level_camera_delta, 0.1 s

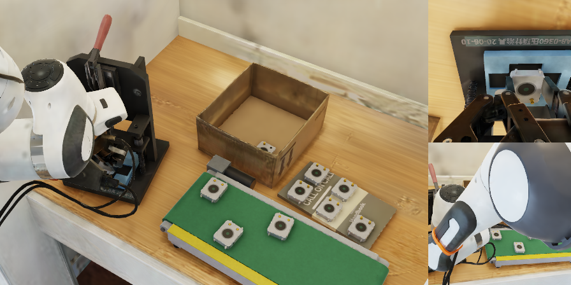R -223 840 705, 10 95 29, -95 0 30, 37. Camera 899, 0 74 67, 100 0 0

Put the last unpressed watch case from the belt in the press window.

R500501501499500500483
